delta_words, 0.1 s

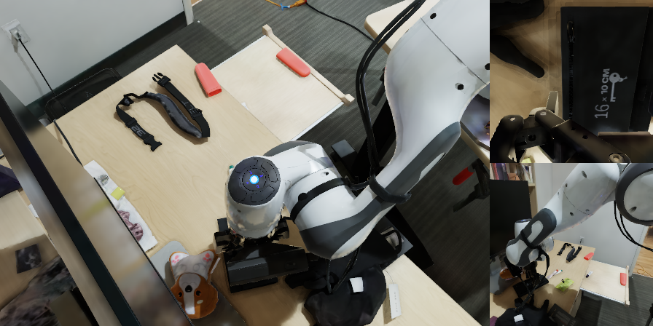R 9 805 205, -1 100 -1, -98 -1 -21, 87. Camera 832, 0 89 45, 100 0 0

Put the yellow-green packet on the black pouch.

R right 23 up 41 away 48 ccw 5 tipright 1 open 1
